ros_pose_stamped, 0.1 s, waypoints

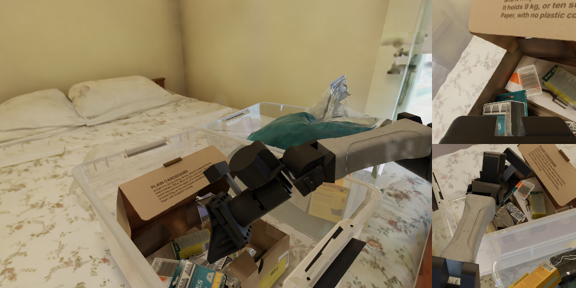R 579 -363 64, 62 -50 -61, -78 -48 -40, 2. Camera 794 -103 462, -60 -68 -42, -74 68 -3
pose: {position: {x: 0.5794, y: -0.3626, z: 0.0645}, orientation: {x: 0.737, y: -0.510, z: 0.442, w: 0.032}}
gripper: {position: 0.0016}

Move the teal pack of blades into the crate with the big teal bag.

pose: {position: {x: 0.5778, y: -0.3624, z: 0.0872}, orientation: {x: 0.736, y: -0.507, z: 0.446, w: 0.033}}
gripper: {position: 0.0000}
